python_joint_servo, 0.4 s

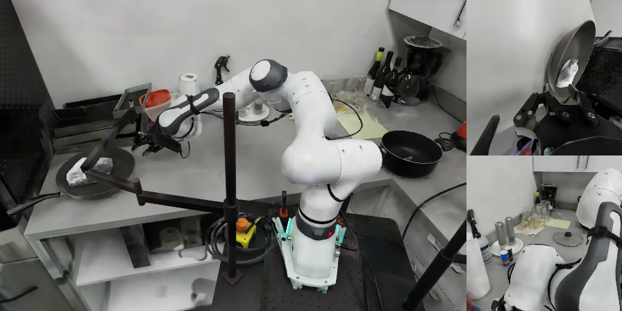R joints 17 70 49 -94 -11 170 12, 335 714 90, -23 69 -69, -43 56 71, 52. Camera -639 157 906, 77 12 -62, 15 -99 0
arm.servo_j([0.305, 1.223, 0.863, -1.634, -0.198, 2.963, 0.215])
arm.gripper.move(0.052)

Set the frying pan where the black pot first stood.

arm.servo_j([0.542, 1.324, 0.730, -1.356, -0.201, 2.918, 0.272])
arm.gripper.move(0.042)
